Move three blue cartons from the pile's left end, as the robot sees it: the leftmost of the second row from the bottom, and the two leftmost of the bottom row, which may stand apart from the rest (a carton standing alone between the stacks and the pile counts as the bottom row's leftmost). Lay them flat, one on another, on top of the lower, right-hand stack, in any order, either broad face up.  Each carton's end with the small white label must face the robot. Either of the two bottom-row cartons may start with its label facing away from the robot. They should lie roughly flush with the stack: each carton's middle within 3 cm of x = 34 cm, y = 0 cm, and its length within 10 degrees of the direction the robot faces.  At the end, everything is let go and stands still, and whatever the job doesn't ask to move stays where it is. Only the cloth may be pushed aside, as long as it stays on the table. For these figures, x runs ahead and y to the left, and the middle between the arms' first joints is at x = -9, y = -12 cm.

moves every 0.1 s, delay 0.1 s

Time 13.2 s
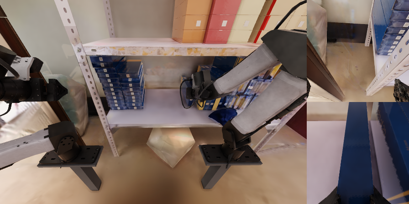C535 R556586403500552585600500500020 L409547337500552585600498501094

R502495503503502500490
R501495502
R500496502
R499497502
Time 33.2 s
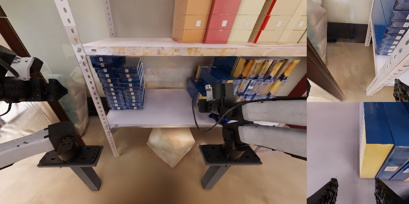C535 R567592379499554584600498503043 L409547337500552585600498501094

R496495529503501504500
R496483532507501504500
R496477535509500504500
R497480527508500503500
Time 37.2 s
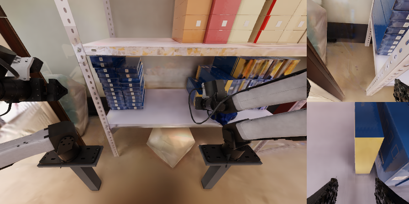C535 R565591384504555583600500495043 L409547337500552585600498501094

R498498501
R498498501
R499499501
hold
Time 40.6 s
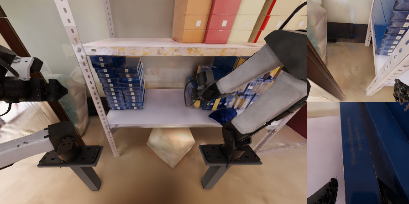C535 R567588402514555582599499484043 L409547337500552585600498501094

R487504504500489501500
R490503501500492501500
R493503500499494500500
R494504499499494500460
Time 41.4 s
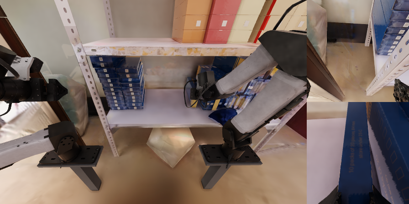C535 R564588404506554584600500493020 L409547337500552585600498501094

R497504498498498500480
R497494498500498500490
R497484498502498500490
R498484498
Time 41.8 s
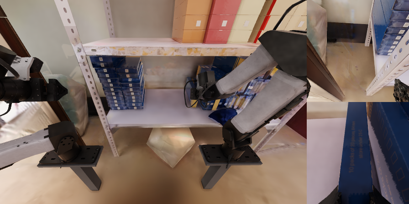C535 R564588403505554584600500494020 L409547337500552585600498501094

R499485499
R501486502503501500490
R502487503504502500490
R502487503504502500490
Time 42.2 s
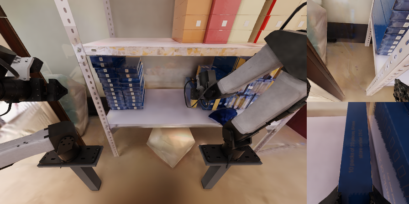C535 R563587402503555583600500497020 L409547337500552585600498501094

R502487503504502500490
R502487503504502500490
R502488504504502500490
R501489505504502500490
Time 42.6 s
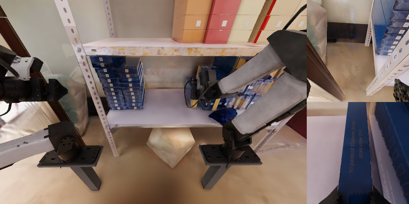C535 R563587402502556583600500497020 L409547337500552585600498501094

R501489506504502500490
R501489506504502500490
R501490506504502500490
R501490506504502500490
R501490506504502500490
R501490506504502500490
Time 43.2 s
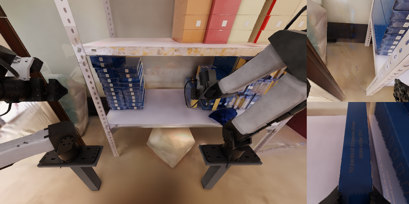C535 R563587401503556583600500497020 L409547337500552585600498501094

R501491505504501501490
R501493504503501501490
R500494503
R500495503
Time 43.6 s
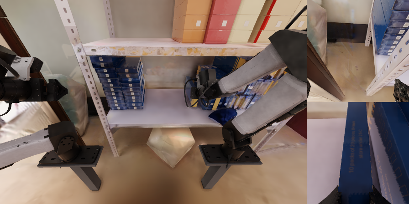C535 R563586402504555584600500496020 L409547337500552585600498501094

R500495503
R500496502
R500497502
hold
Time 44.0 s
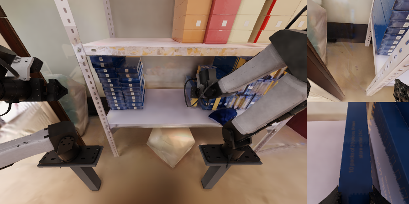C535 R563585403504553584600500496020 L409547337500552585600498501094

hold
hold
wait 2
R496492495501497498490 L511500501499507500500
R492484490503494496490 L522500501498514500500
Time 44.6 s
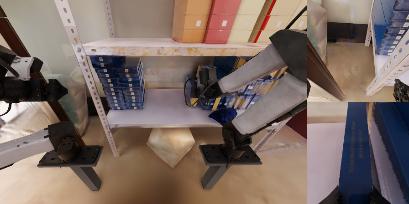C535 R563584403503552585600501496020 L409547337500552585600498501094

R488479484505489493490 L534500501498521502500
R486484479505485489490 L542500500498526502500
R487498475502483486490 L547500500499529503500
R487512472499482484490 L549500498499531504500
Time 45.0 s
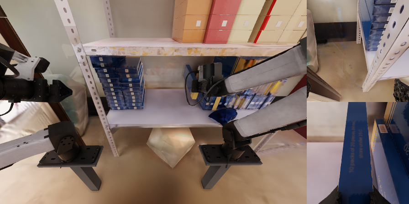C535 R560570402499539592600499502020 L416547336513554583599499485094

R486519472498481483490 L549499497501532504500
R484518473499479484490 L549498496502532504500
R485514476501479484490 L549497496503533504500
R485511478502478484490 L549496495504533504500
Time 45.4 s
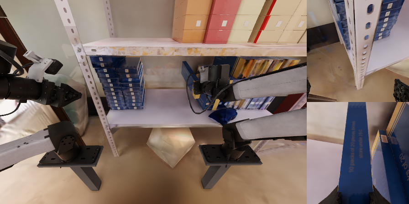C535 R559567396492532594598485513020 L426547335531555577592504460094

R487510480503479484490 L548495495506532503496
R490510481503479484490 L548494494507532503500
R490510481503480484490 L546492495510532502500
R489510481503479484490 L545490495512533502500
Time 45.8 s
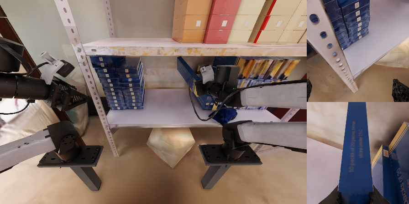C535 R558561391482523596593471524020 L436548334547555569578510439091

R487511481503478484490 L544490496514532502500
R486512481503478484490 L541489497516530501500
R484514480503478484490 L538488500519527501500
R481516478503477484490 L536486501521526501500
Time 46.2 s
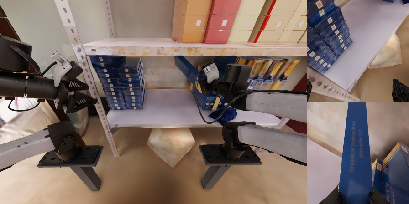C535 R558555388474515595585456530020 L445547333562550560559521422091

R480516477503477484490 L534484502523524500500
R479517476503478485490 L532483503524523500500
R478518476503478485490 L531483503525522500495
R478519475502478486490 L531483501527523499495
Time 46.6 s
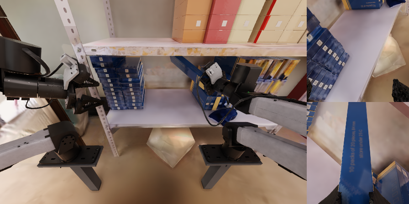C535 R557551383463507592573440534020 L452547334570543557543538418090

R479521475502478486490 L532483499528524500500
R479522474502478487490 L529482499529522499500
R479521473502478488490 L527480499530520499500
R479520472503478488490 L525480499530519498500
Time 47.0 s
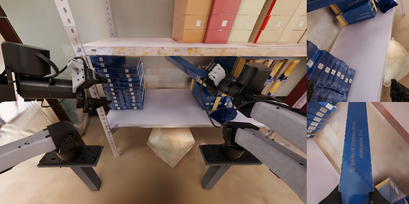C535 R554547377452502588559427534020 L459547336578534552527556422086

R480518471503477489490 L524481499530518498500
R480517470503477489490 L523482498531518498500
R480517469503476490490 L522483497531518499500
R479516467503476490490 L521483496531518499500
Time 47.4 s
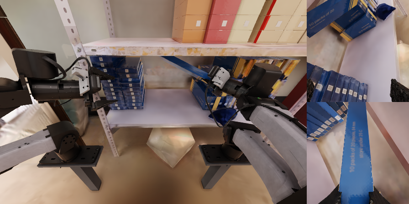C535 R553544369442497581544415529020 L464546337585524547515574435086

R480517468502476490490 L520484495531518499500
R481516469501478490490 L520487495530518500500
R482516471501479491490 L519489494530517500500
R482513473501481492490 L518489493531517500500
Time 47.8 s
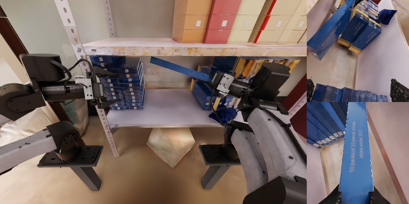C535 R549543361430497571526406521020 L469545338590515541506589454086

R482511477502482492490 L517490493531517500500
R482510482502484493490 L516491493531517500500
R482510488502487494490 L515492492531517500500
R482512493501489494490 L515492490531517500500
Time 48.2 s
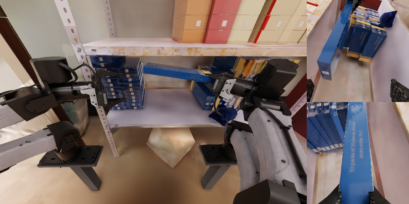C535 R545540354421498561509401508020 L473545339594509533499597478086

R478513495500489495490 L511491490524513499500
R478514501499491495490 L507491491517510498500
R479520504494491498490 L504493492511507498500
R483524506489493499490 L503496493507506498500
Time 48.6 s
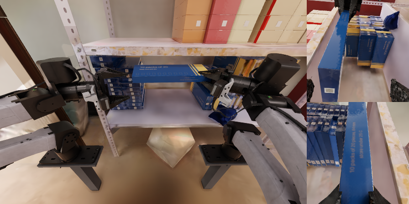C535 R536536348411496546499400490020 L475544338597504526497600497086

R487525507487495499490 L502500495504504499500
R492524508486498499490 L502502495502504500500
R492524507485497499490 L502502497501503500500
R492523506485496499490 L501501498
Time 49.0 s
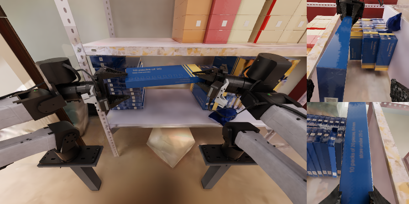C535 R531537347408496539499401488020 L476543337597502523498600502086

R491522504485495499490
R491521503486495499490
R491519502488495499490
R491519501489494499490
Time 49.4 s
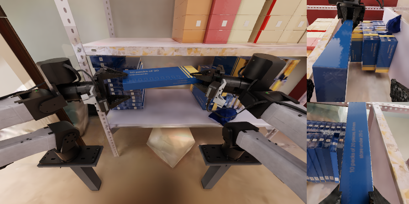C535 R529538346406497534500400491020 L476543337598501521498600502086

R492519502488495498490
R495520503488497498490
R496521504487498498490
R498520504488499498490
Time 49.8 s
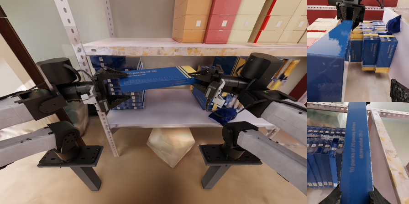C535 R527538345405497530500400490020 L476543337598501521498600502086

R498520504488499498490
R498520504488499498490
R498520504488499498490
R498519504488499498490
R499518503489499498490
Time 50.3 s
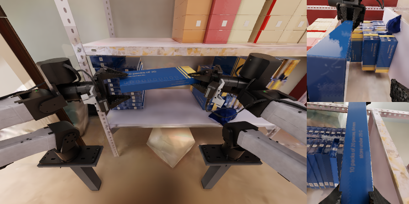C535 R527539346405498530500400492020 L476543337598501521498600502086

R499515502492500499490
R499510500494500499490
R500507500496500500490
R500506500
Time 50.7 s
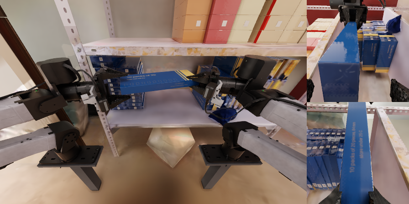C535 R527541347405501530498400499020 L476543337598501521498600502086

R500503500
hold
hold
hold
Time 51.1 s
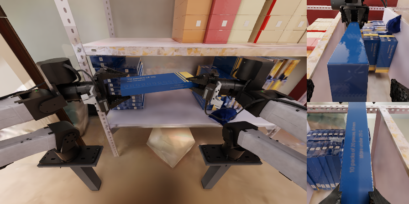C535 R527543347405502530498400501020 L476543337598501521498600502086

hold
L507500502
L514500504
R500498499 L513500504500499500460
L508497505501499499460
L502492504503497498460
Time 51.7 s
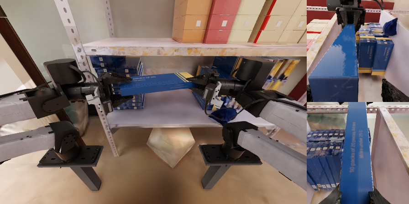C535 R527543347405502530498400502020 L479545337598504520496600499057

L501492503503498498460
L501494502502499498462
R500496499 L501498501501499499477
R500496499 L501498501501499500480
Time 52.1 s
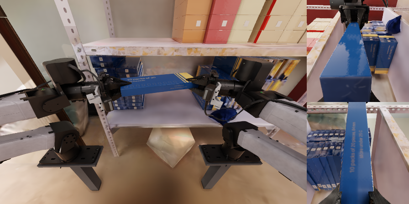C535 R527543347405502530498400502020 L479544337598502521498600502020

R500497499 L501498501500499500480
R500498499 L501499501500500500480
R500498499501499500540
R500498499501499500540
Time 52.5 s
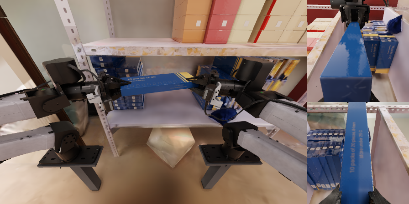C535 R527543347405502530499400501024 L479543338598502521498600502020

R500499499500499500540
R500501499499499499527 L500493499503500498490
R500502499498499499521 L499492499503500498490
R500502499498499499509 L499490499504500497490
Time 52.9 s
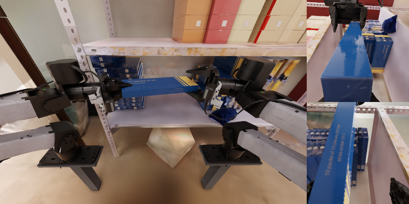C535 R527542347405500530499400499079 L479546338597505522495600498020

R500504500 L499489498504501497490
R500505500 L499489498504501497490
R500505501 L499489498504501497490
R500511501 L499483503504495497490
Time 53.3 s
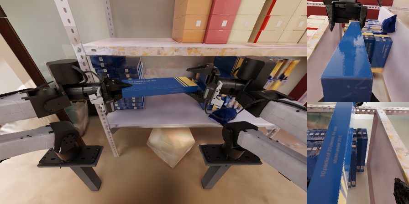C535 R527541346404501529499400499084 L479546338597505522495600498020

R500516501 L499477508504490497490
R500514501 L499477513504482498490
R500514501 L496475517504476498490
R500510501 L491470520506472498490
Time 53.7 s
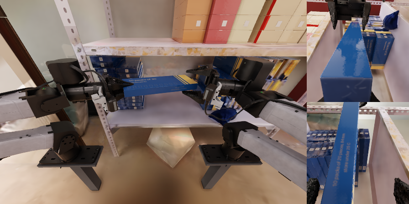C535 R527543346404502529498400500084 L481545338596505528495600499020

R500510501 L485468524506470499490
R500510501 L483467526506472499490
R500510501 L482467524506475499490
R500507500 L483470520506479499490
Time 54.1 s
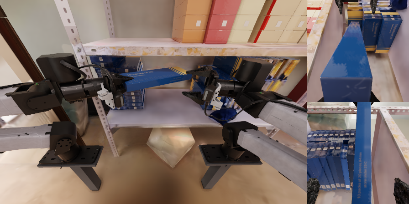C535 R527545347404502529498400502084 L480539341588504547494600502020

L486473516506483499490
L488474512505487498490
L489476510504489498490
L491476508504490498490
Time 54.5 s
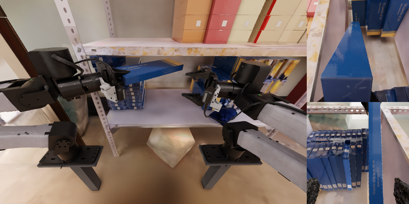C535 R527546346404502529498400501084 L477535345580502560493600506020

L492476507504491498490
L494478506504492498490
L494480505503494498490
L495482504502496498490
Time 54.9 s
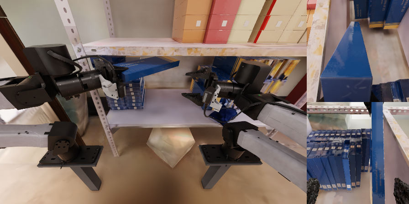C535 R527546346404502529498400501084 L476533346576501565491599508020

L496482502502497497490
L497482501502498497490
L498483501502498497490
L498485501
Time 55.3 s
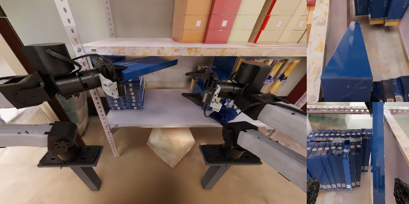C535 R527546346404502529498400501084 L475532347574501567492599508020

L499491500
L500496500
hold
hold
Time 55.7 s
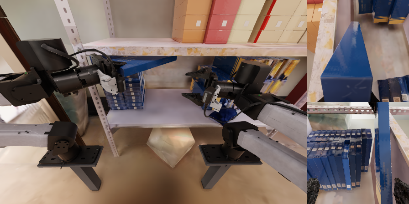C535 R527546346404502529498400501084 L475529347574499568493599509020

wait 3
L500498504500495499490
L499499508500489499490
L498498513500484499490
L494497517500480499490
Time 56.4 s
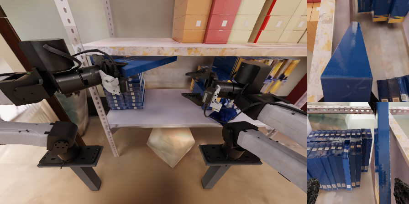C535 R527546346404502529498400501084 L476530347572500570492599509020

L490495520501477498490
L487493520501476497490
L487492520501476497490
L487492519501476497490
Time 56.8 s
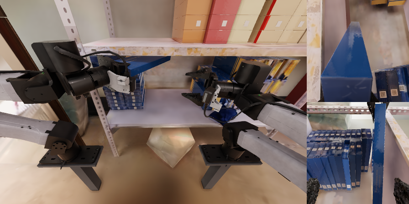C535 R527546346404502529498400501084 L477530351558501582489599507020

L488494519501476497490
L488496517501477498490
L488498516500478499490
L489499515500478500490
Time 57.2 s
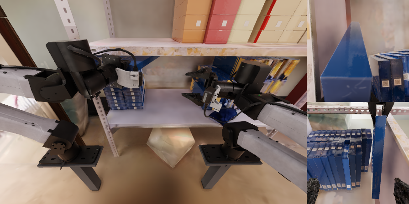C535 R527546346404502529498400501084 L476529356539499592488599506020

L489498515500478499490
L491500515500479500490
L491503514500479502490
L490504514499479502490
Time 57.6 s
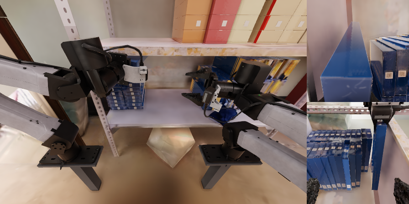C535 R527546346404502529498400501084 L475528361519498598491599504020

L489510516499483499490
L486516519499487496490
L487524518498492497490
L491532515497497500490
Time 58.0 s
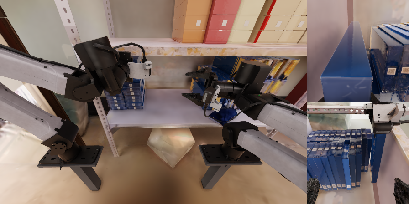C535 R527546346404502529498400501084 L473528365501497600497600503020

L497539511496500503490
L500544509495502505490
L504540506496504508490
L505534504496505509490
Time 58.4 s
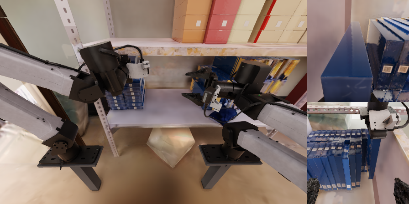C535 R527546346404502529498400501084 L470531368496497600504600503020

L505529503496505509539
L505526503497504509539
L504526503496504510530
L504523503497504509500
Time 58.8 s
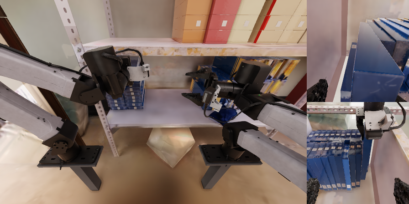C535 R527546346404502529498400501084 L471533368497498600504600502057

L502522502497503509500
L501520501497502510500
L500516500497501509500
L500512486497504508500
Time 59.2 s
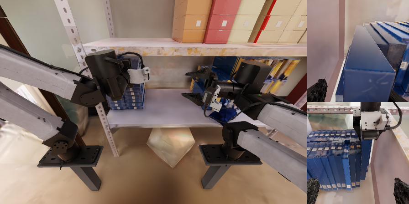C535 R527546346404502529498400501084 L471536369500498600503600502057

L498510475498507507500
L497505469499508505500
L495502476499505503500
L493501481500503504500
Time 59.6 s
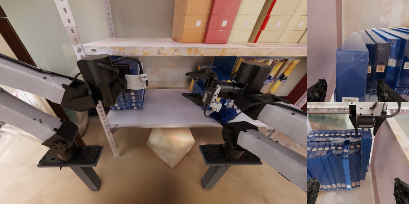C535 R527546346404502529498400501084 L472538362511500599500600500057

L492503484501503504500
L491503484502504504500
L491500487502503504500
L493496491502501502500
